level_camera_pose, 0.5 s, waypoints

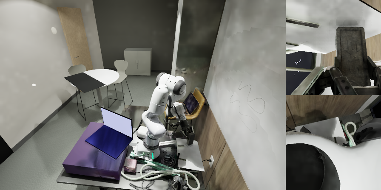R 430 964 861, 32 60 -73, 90 4 44, 47. Camera 1091, 0 51 86, 100 0 0
R608741465532560427590504544047

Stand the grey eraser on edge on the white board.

R608742465533561428590504544007
